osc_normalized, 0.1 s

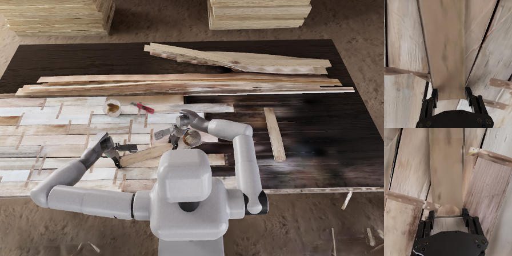R 418 108 15, -12 35 -93, 95 33 0, 55. L 318 407 16, 1 -2 -100, -95 -30 0, 53. Camera -151 -12 1224, 50 -1 -87, -2 -100 0

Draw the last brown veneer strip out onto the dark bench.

[0.000, 0.000, 0.000, 0.000, 0.000, 0.000, -0.52, -0.011, 0.033, -0.001, 0.000, 0.000, 0.000, 0.04]
